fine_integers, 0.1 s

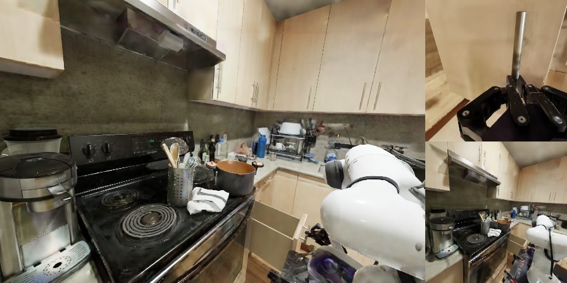R 644 125 297, 20 85 -49, 2 49 87, 13. Camera -376 149 967, 80 58 -17, 59 -80 6
64365,12540,29688,1796,25689,14912,1265

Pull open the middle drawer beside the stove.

64147,10166,29421,1733,26019,14581,0
